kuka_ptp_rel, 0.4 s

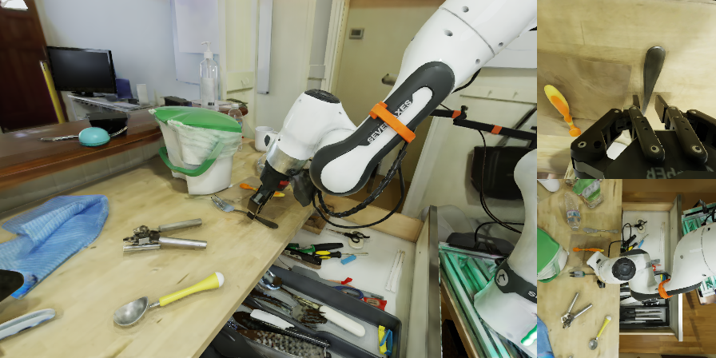R joints 21 15 -23 -132 0 169 12, 628 -28 23, 40 -9 -91, 21 98 0, 29. Camera 470 524 410, 20 -87 -45, -97 -25 5

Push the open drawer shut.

PTP_REL {A1 1.36, A2 -1.50, A3 -1.26, A4 -0.99, A5 -1.58, A6 -0.54, A7 1.47}
GRIP(28.1)
